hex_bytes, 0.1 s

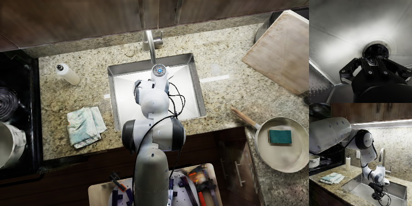R 29 1263 388, 1 100 6, -98 0 18, 30. Camera 1115, 0 98 21, 100 0 0

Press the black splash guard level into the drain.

800800800800800800A82
